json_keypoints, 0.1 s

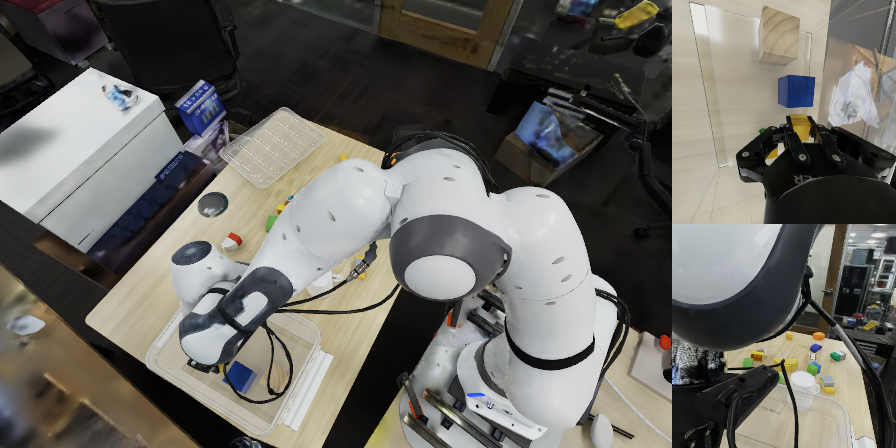R 505 358 59, -19 32 -93, -16 92 36, 32. Camera 203 311 939, 31 -40 -86, -79 -61 0
{"arm": {"points": [527.8, 318.7, 170.5, 509.3, 333.7, 50.0, 500.9, 381.7, 68.6]}}

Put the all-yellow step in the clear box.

{"arm": {"points": [529.6, 325.6, 155.9, 509.2, 353.6, 40.6, 506.3, 372.5, 47.5]}}
